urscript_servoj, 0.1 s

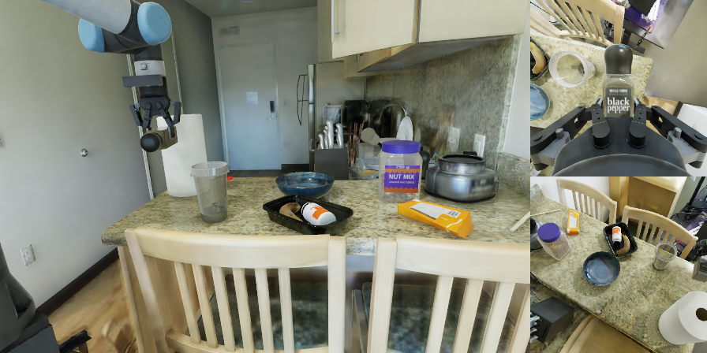R joints -184 -89 105 -107 -90 146, 493 103 240, 1 0 -100, -50 87 0, 49. Camera -104 -578 331, 84 48 -26, 49 -87 -6
servoj([-3.2048, -1.5477, 1.8372, -1.8640, -1.5717, 2.5557])
rq_move(109)

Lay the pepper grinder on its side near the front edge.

servoj([-3.2068, -1.5380, 1.8580, -1.8936, -1.5716, 2.5537])
rq_move(229)
